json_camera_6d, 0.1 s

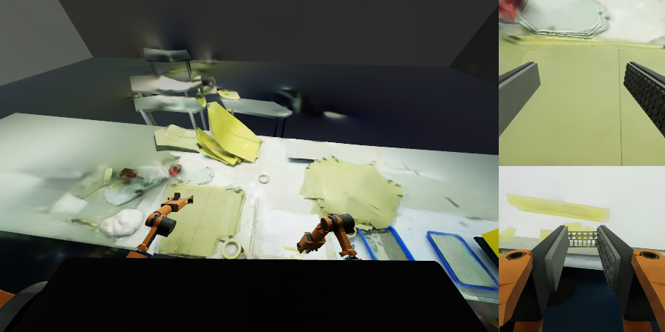R 277 431 795, 0 68 73, 100 1 -1, 27. L -379 185 937, 1 -8 100, 100 2 -1, 73. Base. Camera 969, -1 -69 -73
{"right": {"position": [0.277, 0.431, 0.795], "rotation": [0.015, -0.730, 0.684, 1.000, 0.008, -0.014], "gripper": 0.027}, "left": {"position": [-0.379, 0.185, 0.937], "rotation": [0.019, -0.996, -0.083, 1.000, 0.020, -0.012], "gripper": 0.073}, "base": [0.000, 0.000, 0.000]}

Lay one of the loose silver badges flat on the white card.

{"right": {"position": [0.257, 0.435, 0.798], "rotation": [0.010, -0.731, 0.683, 1.000, 0.004, -0.010], "gripper": 0.023}, "left": {"position": [-0.379, 0.184, 0.937], "rotation": [0.019, -0.996, -0.084, 1.000, 0.020, -0.012], "gripper": 0.073}, "base": [0.000, 0.000, 0.000]}
